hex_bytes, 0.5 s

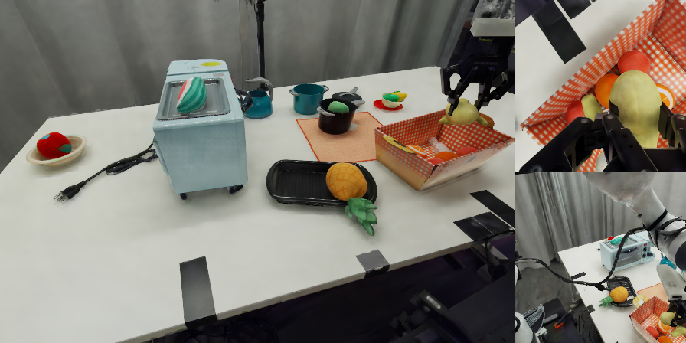R 456 269 529, -8 97 -22, -93 1 37, 39. Camera 434, -2 63 78, 100 4 0

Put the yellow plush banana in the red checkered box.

80B8047F97ED7F77F0FF8
